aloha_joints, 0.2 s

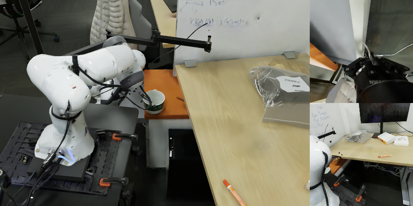R joints 51 99 37 -84 -155 141 87, 605 34 -304, 55 -14 -83, -14 96 -25, 13. Camera -683 -379 1001, 70 8 -71, 11 -99 0
[0.891, 1.728, 0.654, -1.472, -2.708, 2.463, 1.513, 0.14]

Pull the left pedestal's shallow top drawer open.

[0.878, 1.725, 0.655, -1.491, -2.713, 2.476, 1.525, 0.14]
